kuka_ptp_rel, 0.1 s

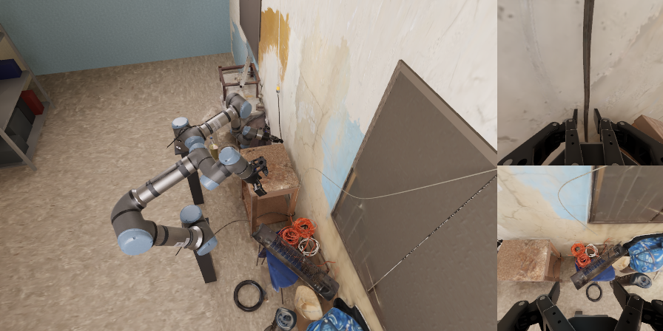R joints -72 -52 -112 -77 82 16, 367 -417 1187, 49 1 -87, 0 -100 -2, 87. L joints -64 -172 -92 61 47 -15, 753 370 615, 90 -32 -28, -15 -86 49, 31. Camera 125 -1174 2312, 14 62 -77, 97 -22 0

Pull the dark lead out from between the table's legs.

L: PTP_REL {A1 -0.08, A2 -0.15, A3 0.21, A4 0.14, A5 0.14, A6 -0.23}
L: GRIP(27.9)
